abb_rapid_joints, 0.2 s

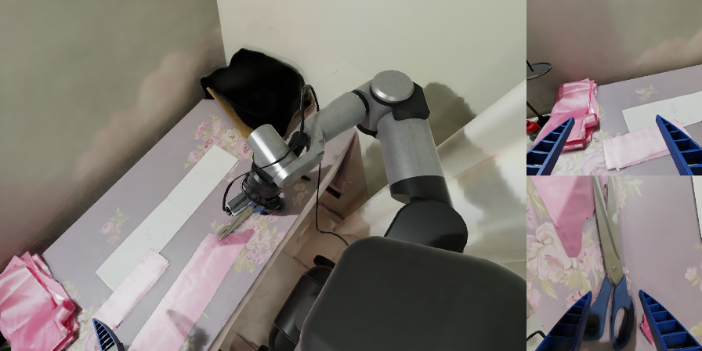R joints -71 -74 60 -125 95 -78 87, 331 -168 39, 12 14 -98, 95 -32 7, 61. L joints -3 19 38 -136 -122 -70 -67, 436 316 174, 93 -26 -25, -27 -96 -3, 102. Camera 192 5 757, 22 -33 -92, -82 -57 1
T_ROB_R: MoveAbsJ [-71.5,-74.1,59.7,-125.1,95.4,-78.0,87.3], vmax, fine, tool0;
T_ROB_R: g_MoveTo 60.7;
T_ROB_L: MoveAbsJ [-2.9,19.0,38.2,-136.2,-121.8,-69.9,-66.5], vmax, fine, tool0;
T_ROB_L: g_MoveTo 102.2;

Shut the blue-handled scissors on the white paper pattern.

T_ROB_R: MoveAbsJ [-70.7,-74.3,60.2,-125.3,96.2,-77.2,86.9], vmax, fine, tool0;
T_ROB_R: g_MoveTo 59.6;
